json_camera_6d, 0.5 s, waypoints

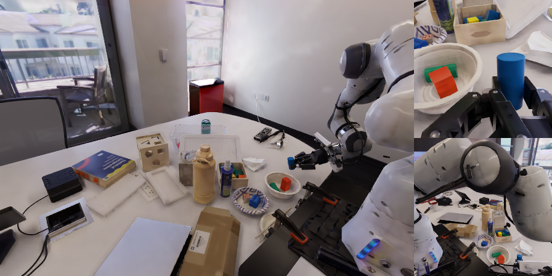R 415 131 990, -94 30 18, 5 -39 92, 30. Camera 655, 2 -88 -47
{"arm": {"position": [0.415, 0.131, 0.990], "rotation": [-0.348, -0.870, -0.349, 0.050, -0.389, 0.920], "gripper": 0.030}}

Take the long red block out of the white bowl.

{"arm": {"position": [0.419, 0.162, 1.024], "rotation": [-0.277, -0.850, -0.448, -0.022, -0.461, 0.887], "gripper": 0.000}}
